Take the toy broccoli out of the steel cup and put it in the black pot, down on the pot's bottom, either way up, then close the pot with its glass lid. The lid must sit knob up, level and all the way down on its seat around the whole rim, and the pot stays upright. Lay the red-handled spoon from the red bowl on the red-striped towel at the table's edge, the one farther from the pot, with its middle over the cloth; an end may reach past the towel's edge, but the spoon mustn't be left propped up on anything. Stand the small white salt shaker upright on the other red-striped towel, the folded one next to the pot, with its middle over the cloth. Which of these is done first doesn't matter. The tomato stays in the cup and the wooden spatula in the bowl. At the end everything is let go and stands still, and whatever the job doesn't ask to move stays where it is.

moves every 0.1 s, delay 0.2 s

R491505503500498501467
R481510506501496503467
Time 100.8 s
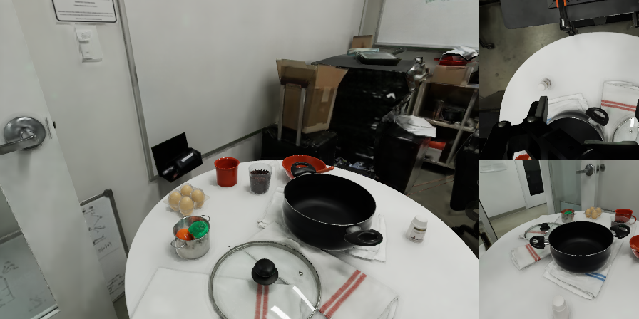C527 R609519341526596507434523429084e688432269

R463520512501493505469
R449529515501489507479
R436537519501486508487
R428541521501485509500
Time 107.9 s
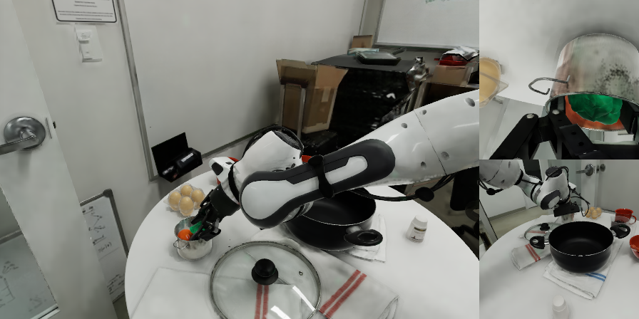C527 R471624387438578506508514401051e604538327

hold
hold
hold
R500499500499500500460
R500499500499500500460
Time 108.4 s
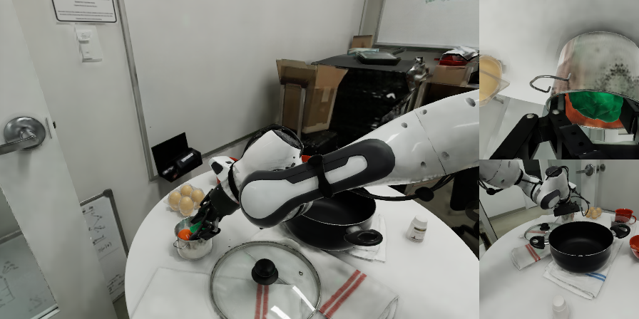C527 R470623387438578506508514401051e604538327

R500500500499499500460
R501501499500499500460
R501501499500499500460e500499502
R501501499499500500460
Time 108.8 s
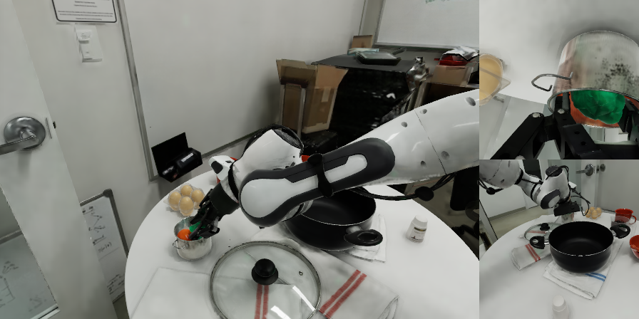C527 R470623387438578506508514401043e604538327

hold
R501502500
R502502500
R502502500e501499501
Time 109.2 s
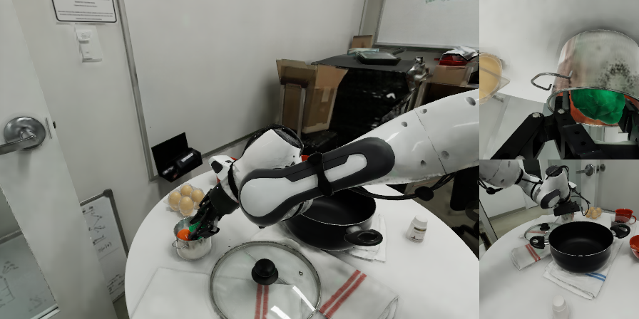C527 R470623387437578505508513401043e604538327

R502503500
hold
hold
hold
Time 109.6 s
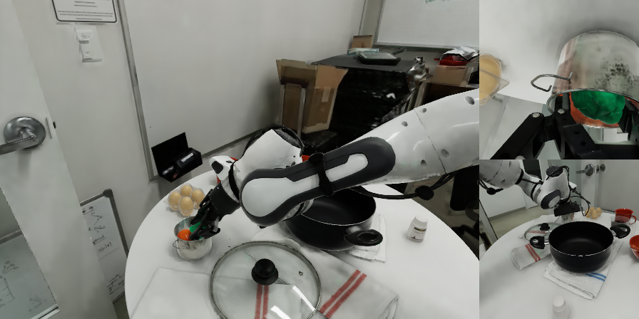C527 R470623387438578505509513401043e604538327

hold
R500490500
R499479500
R499465499
R499452500
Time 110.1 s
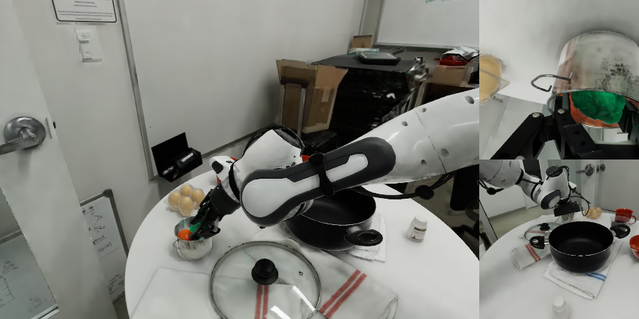C527 R470623387437578505508514401043e604535329

R504441501499502495490
R511436502498504491490
R529434505497507487490
R547434508495509483490
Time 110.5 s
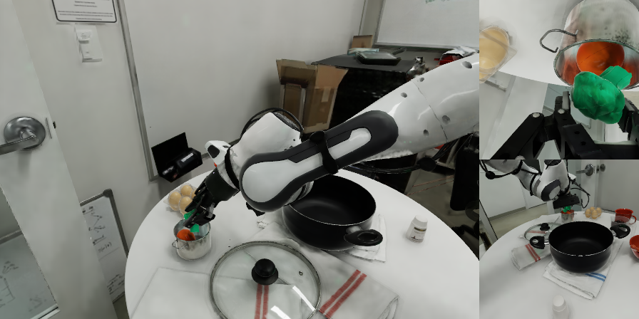C527 R467608387437578506507513401043e605520335

R571450512494510480490
R590464516494511479490
R602481517494512479490
R607492516493513480490
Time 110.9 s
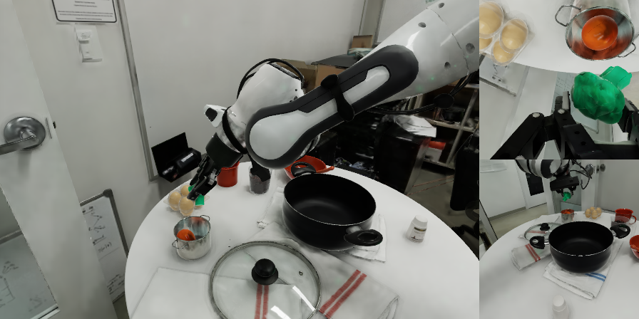C527 R477591390448585507501509400043e608497339

R606496513493513480490
R602495511493513481490
R598492510494513482490
R594490510494513483490
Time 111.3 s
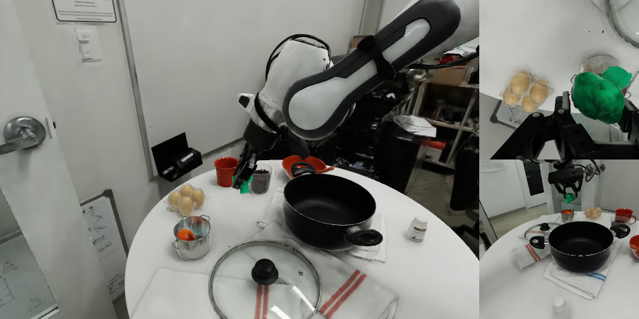C527 R506592397467594507492504400043e617478342

R592489510494513484490
R590488511494513484490
R587492511494514485490
R585496512494514485490
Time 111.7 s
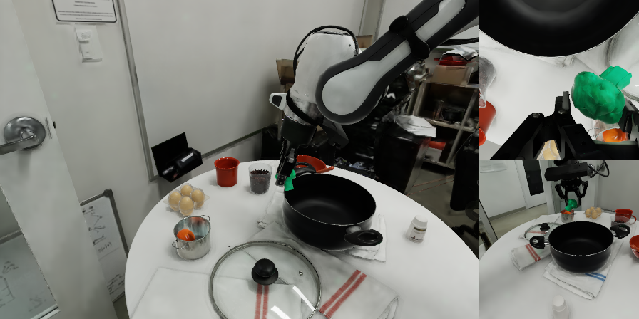C527 R533593402485599505482502402043e624468342

R574514510495511489490
R563531509496509492490
R540549505498506496490
R519561503499504499490
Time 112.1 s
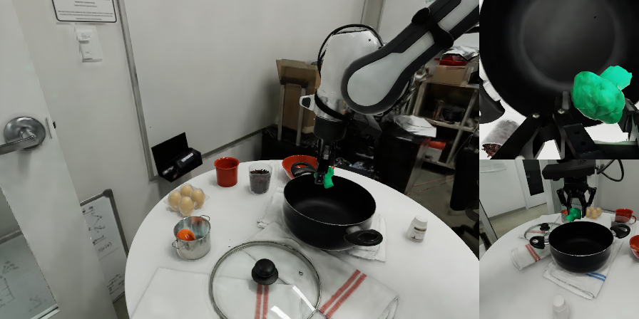C527 R558597406500600501472501404043e629464342

R501562504
R492560506
R489548510502501502490
R487538515503501502490
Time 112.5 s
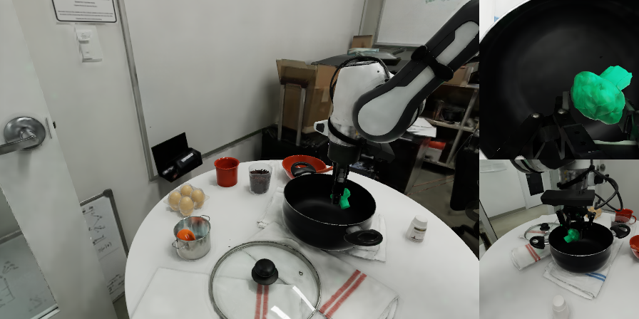C527 R566615403502600497470498405043e628470346

R487527517504501501490
R487519517504501501490
R487511517504501501490
R488505516504501501490
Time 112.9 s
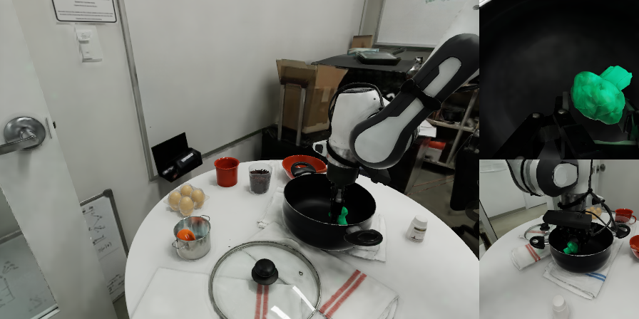C527 R566625403501600497470497405043e626477349

R489501516504501501490
R490499515504501501490
R490499514504501501524
R490499514503501501524
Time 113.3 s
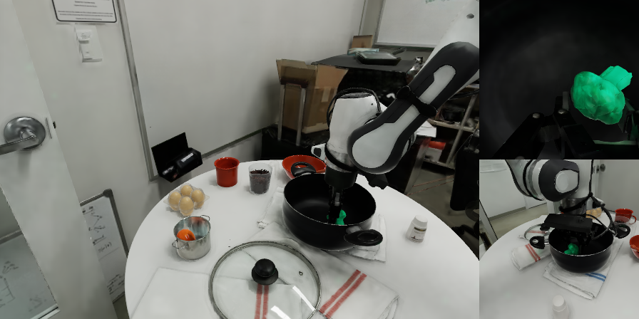C527 R565627403501600497470497405043e625479349

R491500511503501500524
R494501507502501500518
R497502503501501500509
R499502501
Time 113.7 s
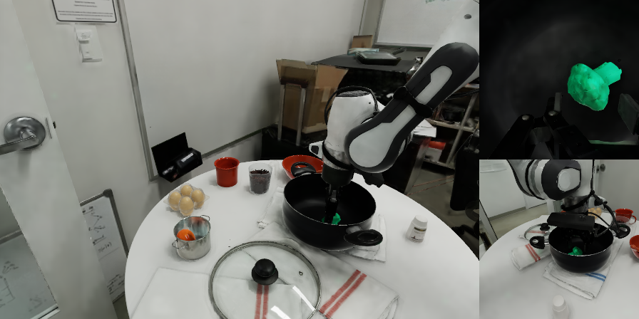C527 R563626407501600500469500405065e624480349

hold
hold
hold
hold
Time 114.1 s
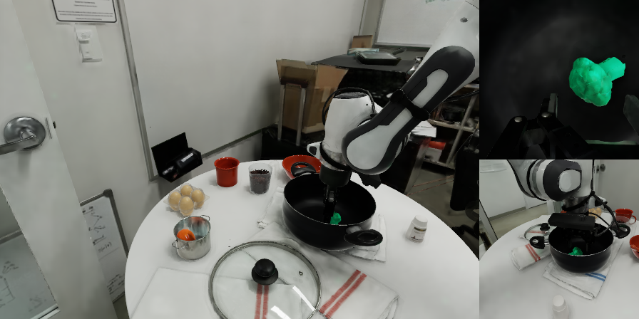C527 R563627407501600501469501405066e623481349

R500499498
R500499498
R500499498
R500499498
R500499498
R501499498
R501499498
R501489498
R501478498499502500500
R501458498499504500500
R502441496499506500500
R498426486498507499500
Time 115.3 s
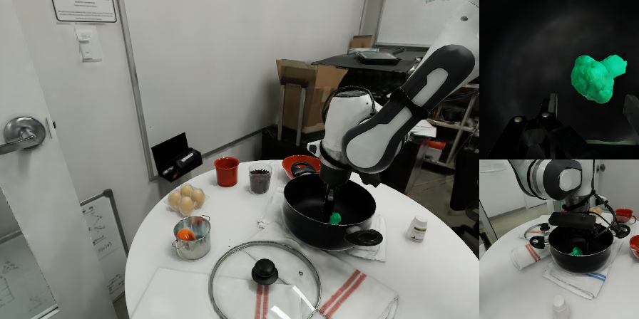C527 R562624408500600501467501405066e624478348

R495417477498508498500
R483428459498509498500
R472443445498509497500
R463469433498509497500
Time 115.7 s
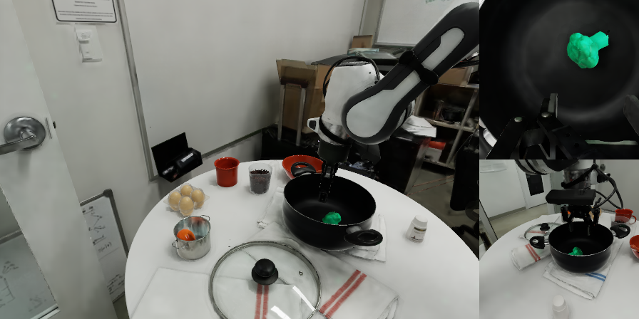C527 R557604407498600502460501408066e625468343

R457489429498509497500
R456503430498509497500
R456508434498509497500
R456511439499509497500
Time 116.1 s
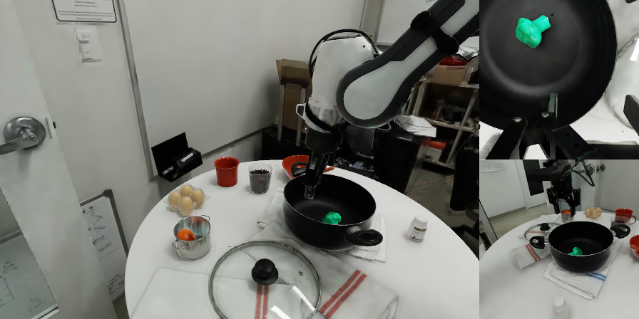C527 R542597387498600501452500412066e621461333

R454514443500509498500
R456519452500509498500
R457523459500508498500
R465526471500507498500
